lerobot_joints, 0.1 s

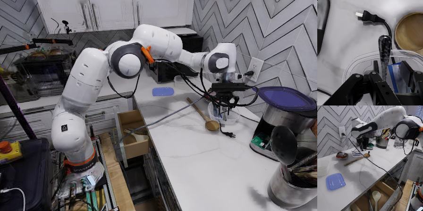R joints 0 33 -7 -78 -13 112 -43, 709 -124 75, -4 -29 -96, -67 72 -19, 39. Camera 112 -558 582, 36 74 -57, 90 -44 -1
{"j1.pos": 0.3, "j2.pos": 32.5, "j3.pos": -6.7, "j4.pos": -78.4, "j5.pos": -12.9, "j6.pos": 111.7, "j7.pos": -42.9, "grip.pos": 45}

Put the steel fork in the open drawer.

{"j1.pos": -0.2, "j2.pos": 33.3, "j3.pos": -6.8, "j4.pos": -81.2, "j5.pos": -13.3, "j6.pos": 116.8, "j7.pos": -43.0, "grip.pos": 44}
